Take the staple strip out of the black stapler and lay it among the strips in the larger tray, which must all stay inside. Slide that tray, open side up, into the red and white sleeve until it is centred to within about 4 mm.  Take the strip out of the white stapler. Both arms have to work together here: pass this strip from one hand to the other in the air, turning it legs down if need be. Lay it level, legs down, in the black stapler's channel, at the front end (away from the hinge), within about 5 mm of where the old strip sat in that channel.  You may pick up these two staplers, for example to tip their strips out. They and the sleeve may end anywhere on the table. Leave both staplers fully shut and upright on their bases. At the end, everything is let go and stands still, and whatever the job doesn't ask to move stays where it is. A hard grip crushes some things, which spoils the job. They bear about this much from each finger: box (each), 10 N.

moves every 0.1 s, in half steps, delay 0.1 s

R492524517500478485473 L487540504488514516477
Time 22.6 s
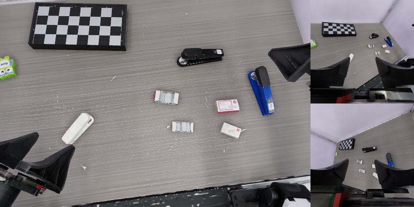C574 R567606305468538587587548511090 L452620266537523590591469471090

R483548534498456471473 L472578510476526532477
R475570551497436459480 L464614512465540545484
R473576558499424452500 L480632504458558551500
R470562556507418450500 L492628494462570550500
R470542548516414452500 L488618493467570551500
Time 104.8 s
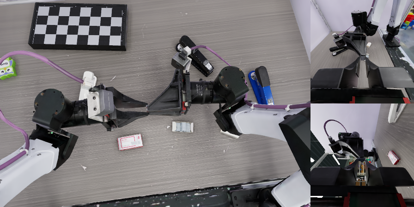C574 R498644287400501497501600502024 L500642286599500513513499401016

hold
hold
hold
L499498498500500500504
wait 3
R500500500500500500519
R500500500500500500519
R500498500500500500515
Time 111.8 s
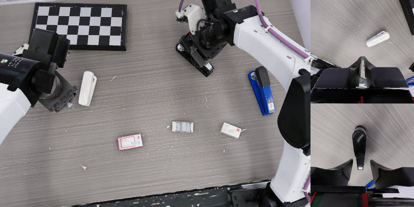C574 R540677338477594526570497571061 L443656294474594524567500574011

R500504494
hold
hold
hold
R500498500500502500460
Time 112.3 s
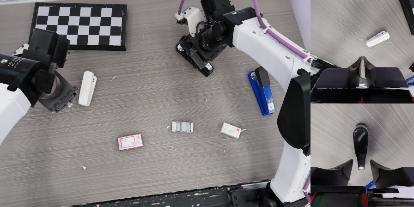C574 R541678337478594525570498571061 L443656294474594524567500574011

R500498500500500500460
R500498500500500500460
R500498500500500500477
R500498500500500500478
R500498500500500500478
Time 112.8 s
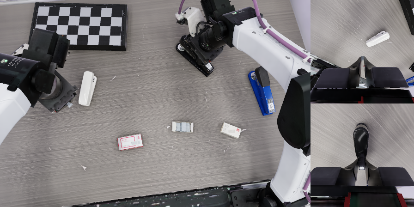C574 R541678337478594525571498571024 L443656294474594524567500574011

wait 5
R484480488500494500490 L512504505499496496500
R470462473500490500490 L524508510496490495500
R456454461509482510490 L533510514495486491500
R446446449517476522490 L538512518495480489500
R442442444524472533490 L543510513494480487500
R436432458533472543490 L544508510492478488500
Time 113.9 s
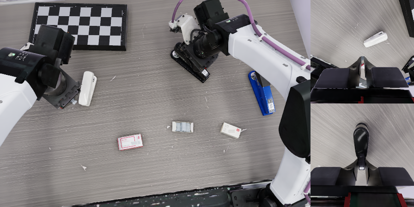C574 R536678329475594522566500575024 L446658297476595521563499578011

R426428475543470548490 L544508510492478488500
R415430480548468551490 L544510510492478488500
R411432477546464553490 L545512506490478488500
R409432478547464555490 L545510504490478488500
R411432477544462558490 L545510506490478488500
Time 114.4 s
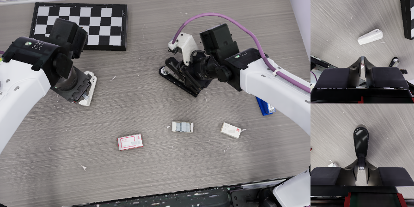C574 R528674316453583529556502583024 L453660300480597517554497584011

R410430476542462561490 L543510506490476488500
R409430472540460561490 L543510506490476488500
R409432465538460562490 L543510505490476488500
R412434460536460561490 L545510504490478488500
R417438455532460562490 L545510504490478488500
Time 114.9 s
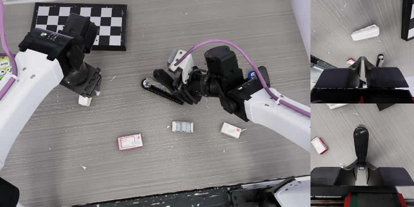C574 R517672308428563530540502592024 L460662303485598512544496590011

R427444462527464553490 L545512504490478488500
R438452465523470545490 L545512504488478489500
R450462479518478534490 L544512502488478489500
R462474490516484527490 L545512504488478489500
R473482499514488519490 L544514500488478489500
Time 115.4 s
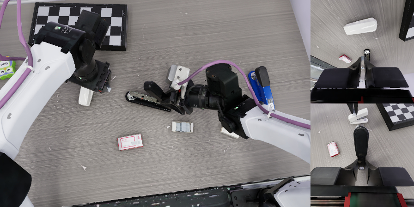C574 R508670301413543524527501596024 L468664306490599508533496594011

R480490502513492515490 L541514499488476487500
R484490500510492512490 L541520497489480491500
R487490497507492510490 L542524494490484493500
R491492496505494509490 L542530492490490494500
R493492496504494507490 L543534492493492496500
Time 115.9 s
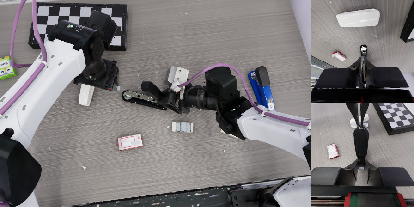C574 R506670302411538524525498597024 L474668307494600504524498597011

R493492496504494507490 L538534494495494497500
R493492496504494507490 L534534495497494497500
R493492496504494505490 L527530492498496499500
R495492497502496506490 L520532488496496499500
R496492499 L513528486494496500500
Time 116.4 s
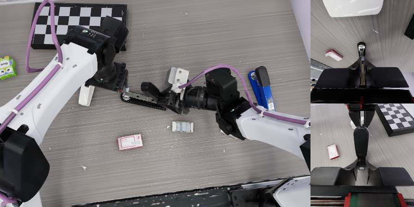C574 R505670302410537523524497597024 L479671308496600505523496597011

R498494501 L506524486492496500500
R499494502 L504520486492496500500
R499494502 L504518486492496502500
R501496504 L504518486492496502500
R501496504 L504518484492498502500
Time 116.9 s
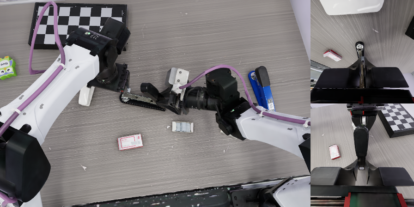C574 R505669301409535522522498597024 L480673308496600505522496597011

R501496504 L502516485492498502500
R501498504 L501510487494498502500
R501498504 L500502492
L498500494
L498500494
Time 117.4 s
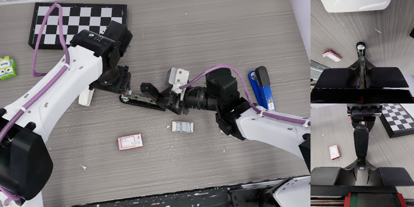C574 R505669301409535522522498597024 L481675307495600503521498598011

L499500496
hold
hold
hold
hold
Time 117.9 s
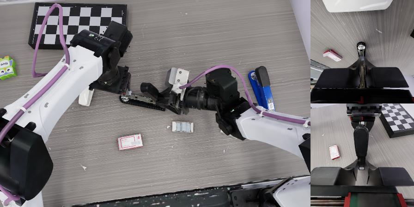C574 R505669301409535522522498597024 L481675306495600502520499598011

hold
L499504498
L500510494
L500510492
L501508496
L504502505
L503498512505500496500
L503496512505500496500
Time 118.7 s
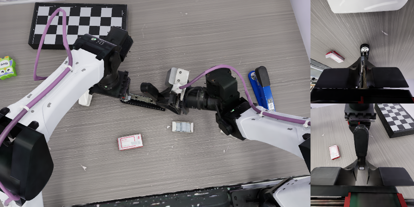C574 R505669301409535522522498597024 L480678303494600499521502598011

L503494512505500496500
L503494512505500496500
L503494512505500496500
L501494512506500498500
L501494510
L500494508
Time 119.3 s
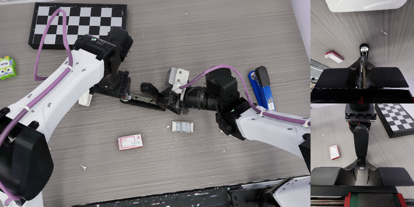C574 R505669301409535522522498597024 L480678304495600500521501598011

L500494506
L499494504
L499496502
L499496502
L499494502
L498496501
L500496500
L500496500
L500496500
L500496500
L500496500
L500496500
L500496500
L500496500
L500496500
L500496500
L500496500
L499496502
L497496503
L495498504
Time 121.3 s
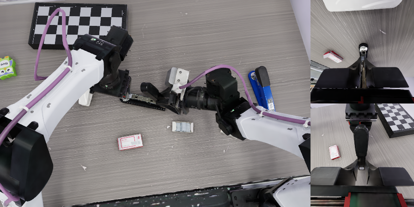C574 R505669301409535522523498597024 L481677305495600501521500598011

L497496505
L499496504
L499496504
L499496504
L499496504
L499496504
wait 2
L498504499
L498504499
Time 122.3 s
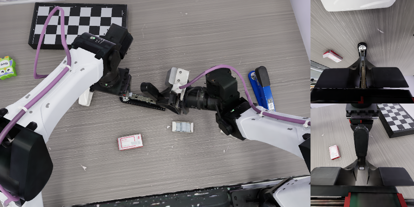C574 R505669301409535522523498597024 L481676306496600502521499598011

L499504498
L499504498
L500504500
L499504498
L500504500
L500504500
L500504500
L500504500
L500504500
L500504500
hold
hold
L500504500
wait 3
L500506500
L498508501
L498506501
L498504499
hold
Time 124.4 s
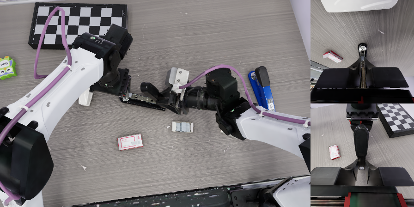C574 R505669301409535522523498597024 L480677305496600501521500598011

hold
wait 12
L499498502
L496498501
L496498501
hold
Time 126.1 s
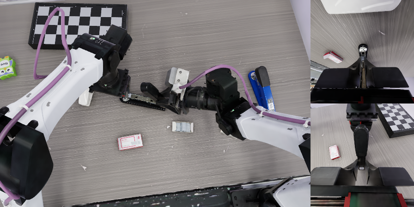C574 R505669301409535522523498597024 L480678305495600501521500598011

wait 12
L502496501
L502494501
L503494503
L505496503
L505496503
L505494503
L503494503
L503494503
L503496503
L504496505
L504496505
hold
hold
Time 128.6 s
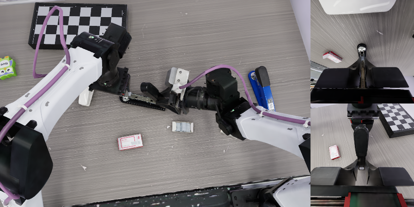C574 R505669301409535522523498597024 L480676306496600502521499598011

L497506497
L497506497
L499506498
L499506498
L499504498
L498506499
L499506498
L499504498
L499504498
L499504498
L499504498
L499504498
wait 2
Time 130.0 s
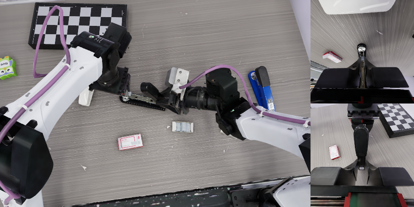C574 R505669301409535522523498597024 L480677306496600502521499598011

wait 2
L499504498
L499506498
L499506498
L499508496
L499510496
L499510496
L498510499
L498508499
L500506500
L500506500
L500506500
L501504502
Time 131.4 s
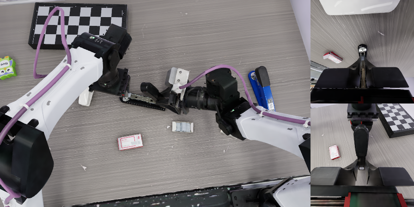C574 R505669301409535522523498597024 L480678306495600501521500598011

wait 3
L501498502
L502494501
L502494501
L504494501
L504494501
L505492503
L505494503
L505496503
L505496503
L505498503
L505500503
L505500503
L505502503
L505502503
L505502503
L505502503
L505502503
L505502503
L505502503
L505502503
L505504503
L505502503
L504496501
L506490500
L506492500
L506492500
L506492500
L506492500
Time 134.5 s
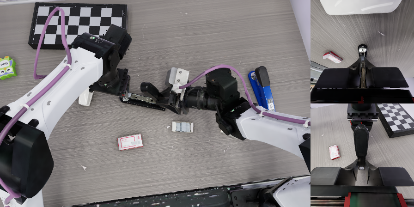C574 R505669301409535522523498597023 L480678306495600501521500598011

L506492500
L504492501
L502490501
L499490504
L499492504
L499494502
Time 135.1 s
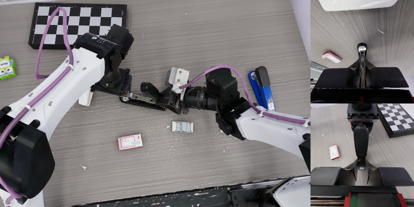C574 R505669301409535522523498597023 L481677306496600502521499598011

L496496501
L496498499
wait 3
L496500501
L495502504
L497502503
L498504501
L498504499
L498506499
L498506499
L496508499
L496510499
L498510499
L498510499
L498510499
L498510499
L498510499
L498510499
L495510497
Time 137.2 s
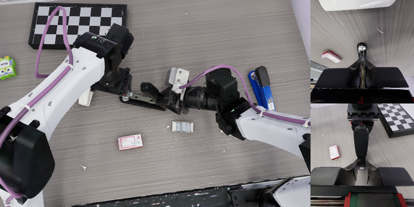C574 R505669301409535522523498597023 L481677306496600502521499598011

L497508497
L498506499
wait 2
L498502499
L497504497
L497504497
